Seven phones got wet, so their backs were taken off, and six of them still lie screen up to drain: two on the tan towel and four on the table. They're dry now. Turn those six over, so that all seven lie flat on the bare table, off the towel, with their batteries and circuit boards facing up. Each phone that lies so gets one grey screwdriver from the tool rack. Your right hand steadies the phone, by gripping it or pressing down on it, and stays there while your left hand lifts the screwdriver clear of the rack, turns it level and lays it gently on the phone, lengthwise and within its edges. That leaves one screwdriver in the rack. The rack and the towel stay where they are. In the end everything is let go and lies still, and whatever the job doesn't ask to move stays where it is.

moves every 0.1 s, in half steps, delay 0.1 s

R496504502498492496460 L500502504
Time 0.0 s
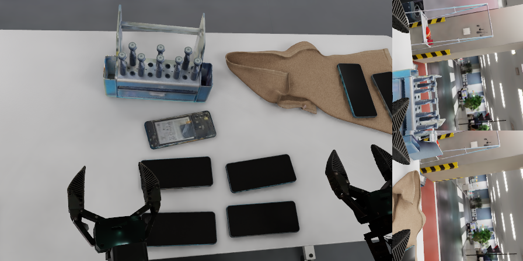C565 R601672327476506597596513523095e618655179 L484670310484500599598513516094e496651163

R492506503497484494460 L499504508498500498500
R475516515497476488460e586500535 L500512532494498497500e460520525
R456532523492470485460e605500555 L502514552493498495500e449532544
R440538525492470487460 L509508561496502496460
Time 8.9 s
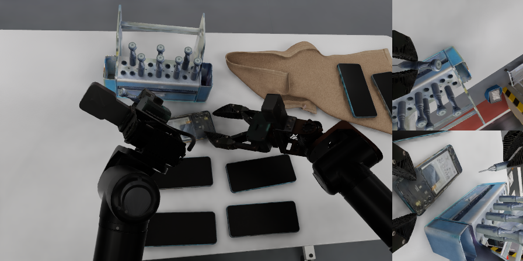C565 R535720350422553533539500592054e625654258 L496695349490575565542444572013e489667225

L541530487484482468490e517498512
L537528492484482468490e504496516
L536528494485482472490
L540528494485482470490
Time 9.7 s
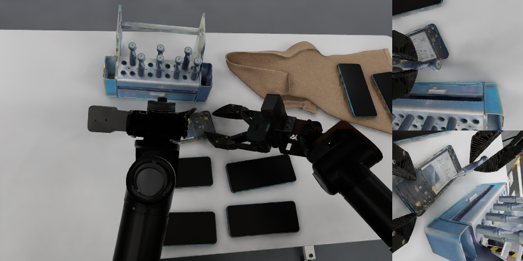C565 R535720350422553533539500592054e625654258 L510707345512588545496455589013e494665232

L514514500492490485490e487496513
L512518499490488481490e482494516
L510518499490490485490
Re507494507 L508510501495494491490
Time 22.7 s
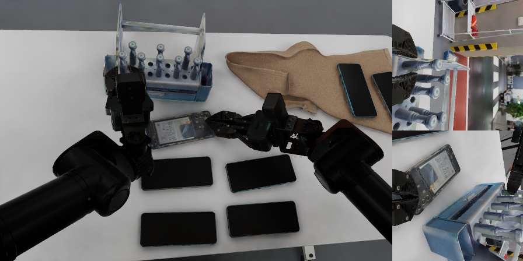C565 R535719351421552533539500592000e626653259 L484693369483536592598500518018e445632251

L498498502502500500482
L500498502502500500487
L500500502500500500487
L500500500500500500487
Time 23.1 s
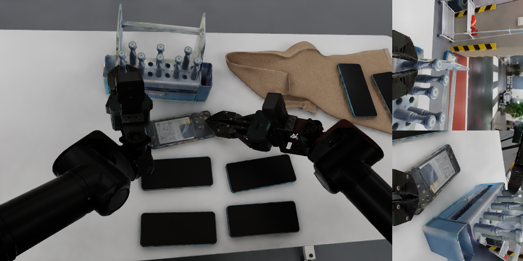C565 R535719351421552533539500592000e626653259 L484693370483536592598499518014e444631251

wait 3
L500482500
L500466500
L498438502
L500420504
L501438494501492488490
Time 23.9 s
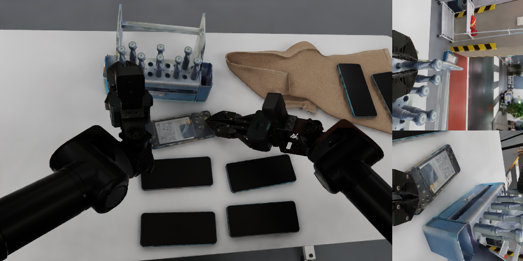C565 R535719351421552533539500592000e626653259 L484684369483537592598500518014e442629251

L504466481497484476490
L507494469493482471490
L508500467492482469490
L508506467492480467490e502522482
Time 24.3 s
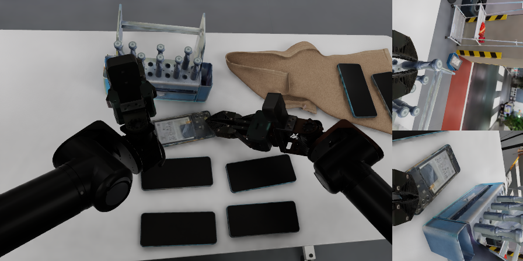C565 R535719351421552533539500592000e626653259 L484680365480543588593482531014e440628249

L508512467492480467490e504526481
L513520468490480467490
L517524468490480467490
L521524470490482467490
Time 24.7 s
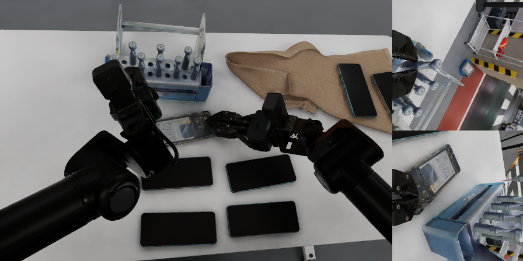C565 R535719351421552533539500592000e626653259 L486683358478554582581463546014e441632246

L523528471488482467490
L525528475488482467490
L530528477488482467490
L532530476486482467490
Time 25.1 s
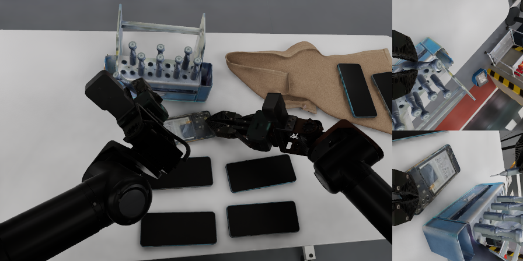C565 R535719351421552533539500592000e626653259 L490689353482565574563450559014e444637246

L536528478486482467490
L536528482486482467490
L538528484486482467490e529534493
L537528486486480467490e534534494
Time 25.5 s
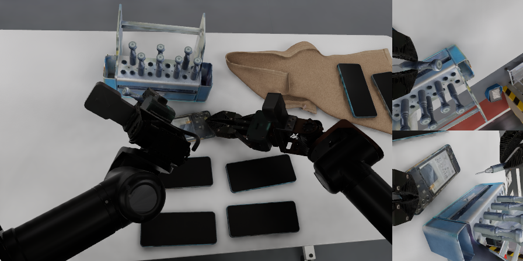C565 R535719351421552533539500592000e626653259 L498695349490575565542444571014e449642245

L537532486484480468490
L537530488485482470490
L537528490485482470490
L535528492484480468490
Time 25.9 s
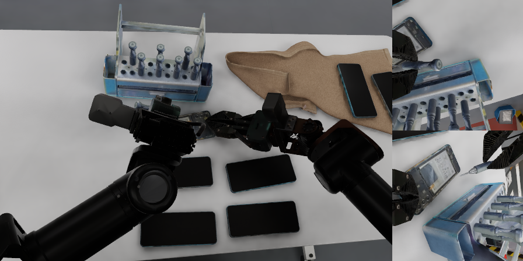C565 R535719351421552533539500592000e626653259 L506701347500583555519446582014e456647245

L534528494484480468490
L530528497483480470490
L526528497483480472490
L514516500490488483490
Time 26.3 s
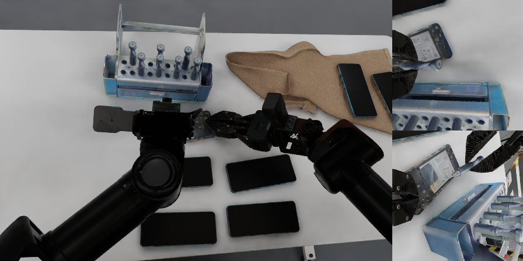C565 R535719351421552533539500592000e626653259 L513707346512588546495455589014e462651246

L510516499492490485490
L512518499490488481490
L512520497488488481490
L504512500493492491490
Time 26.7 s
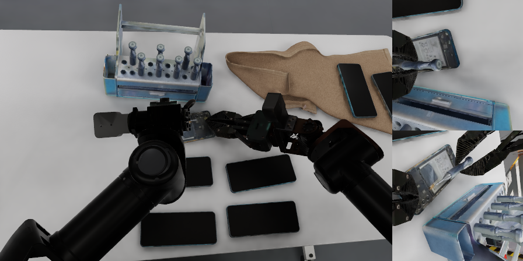C565 R535719351421552533539500592000e626653259 L515710345519589541484462591014e466653245

L502510502495492492490e515510494
L504512500495492489490e517512494
L502516498492492487490
L500516498491492487490
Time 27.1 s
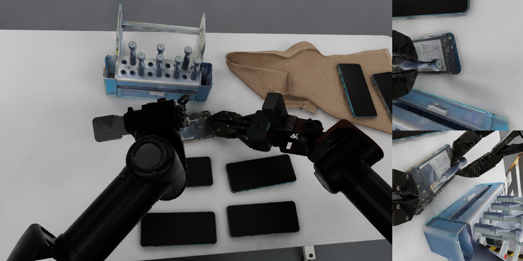C565 R535719351421552533539500592000e626653259 L515713345523589538476467591014e468655245

L504512500493492489490
L502506500497496494490
hold
hold
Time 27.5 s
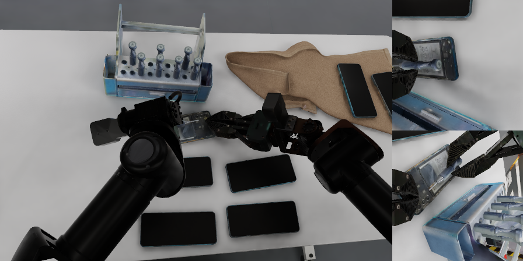C565 R535719351421552533539500592000e626653259 L516714345526589536472471591014e469655245

hold
L502506500
L500512500
L500516500
L500512500
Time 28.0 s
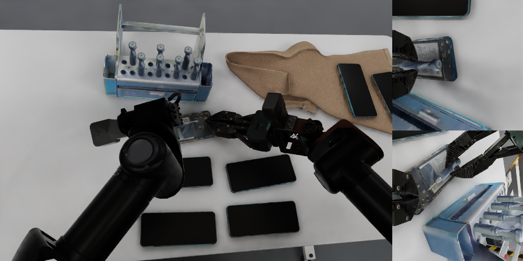C565 R535719351421552533539500592000e626653259 L516716345526589536472471591014e470655245

L500504502498500500514
L500500504498500500514
L500498504500500500512
L500498502500500498506
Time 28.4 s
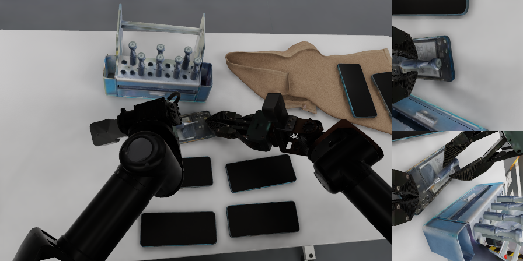C565 R535719351421552533539500592000e626653259 L515717346526590536471472591024e470655245

hold
hold
hold
hold
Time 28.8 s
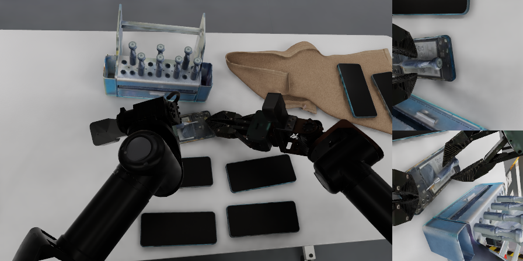C565 R535719351421552533539500592000e626653259 L516717346527589536471472592026e469655245

L497476494
L493450489
L495448489496498496500
L499460490491496493500
R500482498 L504468481487494491540
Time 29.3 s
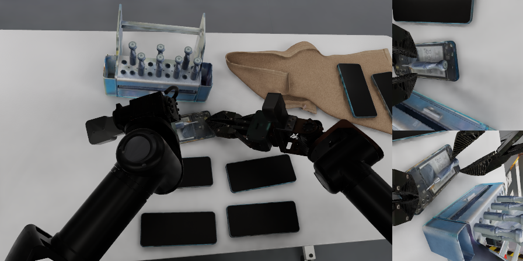C565 R535719351421552533539500592000e626653259 L515709343529590532469477592026e468654246

R500462498 L507472473485496492540
R506452497491498507500 L510478465485498494540
R508444499481496514500 L510484461488500497540
R506444499478498517540 L513494454488502501530e477484509
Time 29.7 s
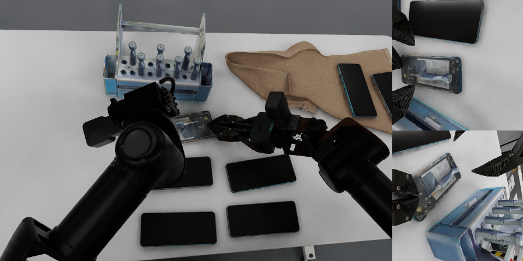C565 R537716346420554525537512592000e629652259 L516705335532592523466489593074e466652247

R498440496476498519540 L515500452488504503519e475480513
R488444485474496521540 L511504456489506507508
R488446485476498519540 L513510456489508507500
R486450481474498519540 L510514463491510511500
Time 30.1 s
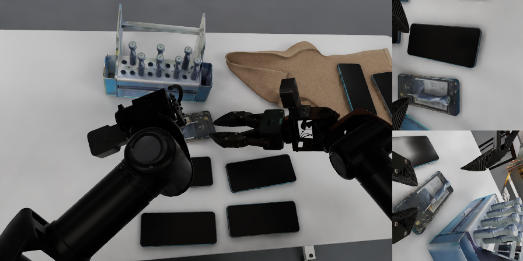C565 R536710341413549512532535588046e630650261 L519707326530595513470496595094e463649249

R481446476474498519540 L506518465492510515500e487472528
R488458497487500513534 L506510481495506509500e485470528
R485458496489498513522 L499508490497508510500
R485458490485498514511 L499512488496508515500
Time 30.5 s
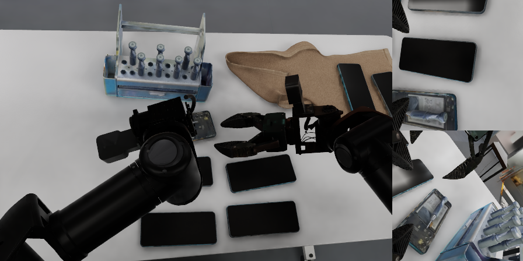C565 R534705334409542503527552581090e629650262 L520709321523597507475498597094e462646253

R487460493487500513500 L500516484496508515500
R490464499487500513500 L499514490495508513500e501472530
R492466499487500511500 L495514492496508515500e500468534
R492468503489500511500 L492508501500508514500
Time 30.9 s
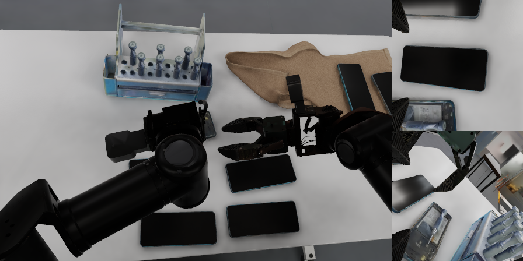C565 R533702330407536497522564574094e629650262 L520712318514599503480500598094e463642258

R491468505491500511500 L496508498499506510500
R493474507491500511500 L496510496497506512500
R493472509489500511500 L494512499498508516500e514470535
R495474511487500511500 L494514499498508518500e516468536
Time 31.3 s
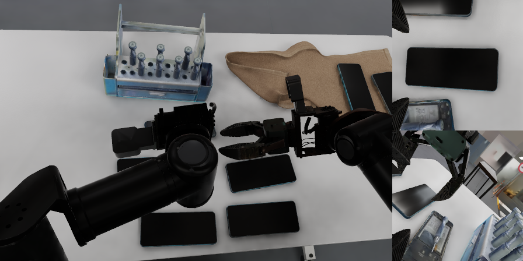C565 R533700328405530493517572567094e627649264 L519715317505600500485501599094e464639262

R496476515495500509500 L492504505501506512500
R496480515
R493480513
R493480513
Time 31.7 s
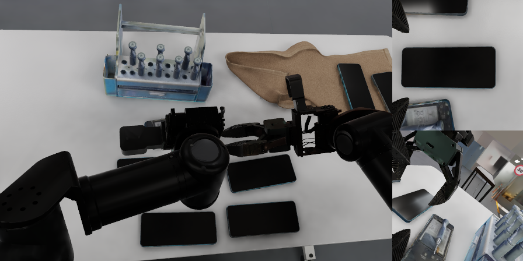C565 R533699329404527491516575564094e626648265 L519716318500600500488500599094e466636265

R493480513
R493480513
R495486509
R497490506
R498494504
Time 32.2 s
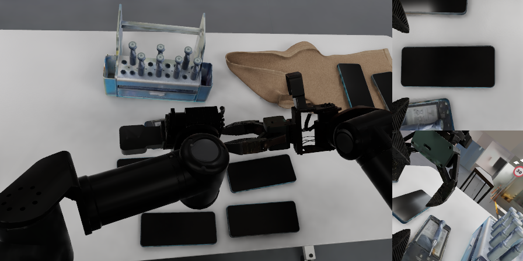C565 R532698330404526492515575565094e626648266 L518716318500600501488499599094e466636265

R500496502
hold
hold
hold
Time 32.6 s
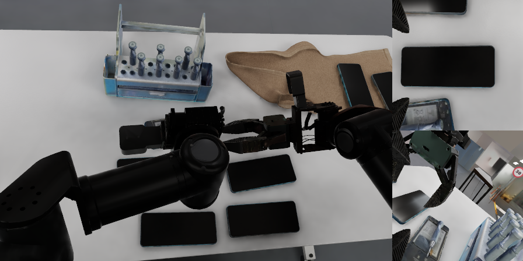C565 R532697330404526492515574565094e626648266 L518716318500600501488499599094e465635266

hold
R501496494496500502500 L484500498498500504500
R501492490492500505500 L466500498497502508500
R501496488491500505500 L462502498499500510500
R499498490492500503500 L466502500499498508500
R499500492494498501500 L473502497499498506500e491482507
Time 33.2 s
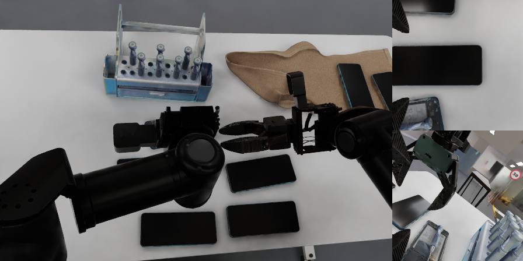C565 R532695329403523491512578562094e626648266 L512716317494600499488500599094e464634266

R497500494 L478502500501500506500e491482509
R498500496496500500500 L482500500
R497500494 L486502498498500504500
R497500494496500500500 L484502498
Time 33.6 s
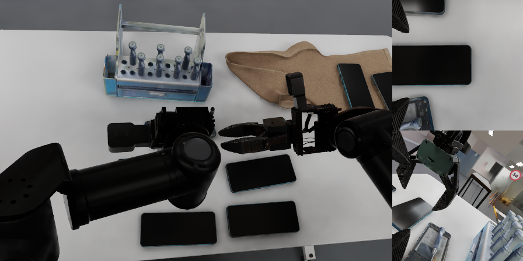C565 R532695328403522490512579560094e625648266 L508716317491600499488499599094e462631267

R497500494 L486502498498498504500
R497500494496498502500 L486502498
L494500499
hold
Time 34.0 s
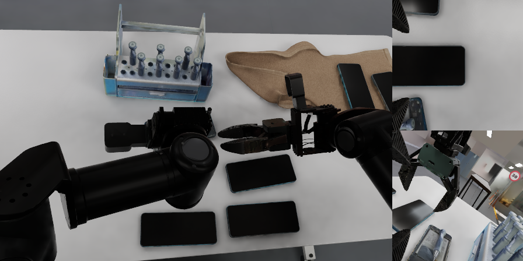C565 R531695327403521489511581558094e625648266 L506716317489599499488500599094e462631267

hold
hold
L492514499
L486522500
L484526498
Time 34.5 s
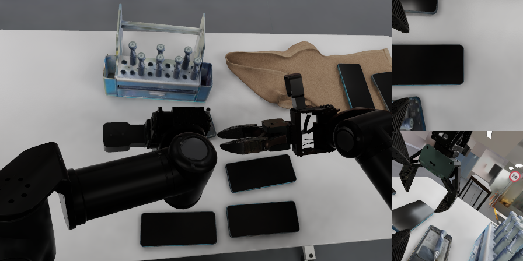C565 R531695327403521489510581558094e625648266 L504718317489599499488500599094e461631266

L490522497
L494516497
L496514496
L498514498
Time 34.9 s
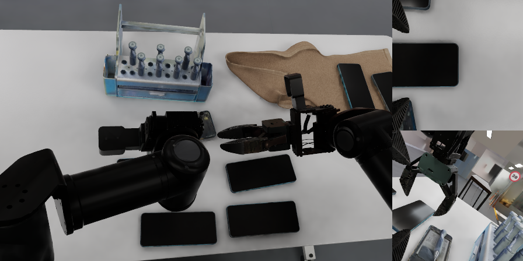C565 R531695327403521489510581558094e625648266 L503721317489599499488500599094e461633265

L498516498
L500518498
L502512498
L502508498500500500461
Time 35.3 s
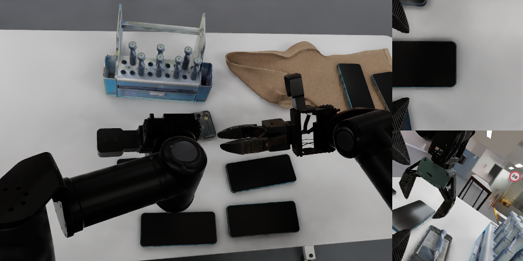C565 R531695327403521489510581558094e625648266 L502724317488599499488500599094e461634264

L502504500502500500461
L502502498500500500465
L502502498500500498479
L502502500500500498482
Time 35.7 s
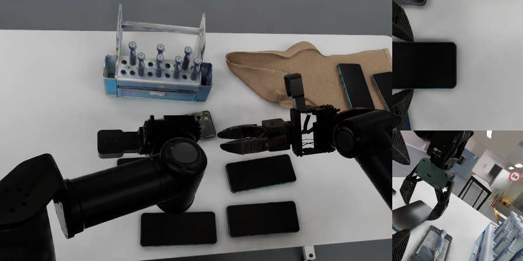C565 R531695327403521489510581558094e625648266 L502724317489599499488499599074e461634264

L500500500500500500482
L502500498500500500482
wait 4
L500476500
L500450500
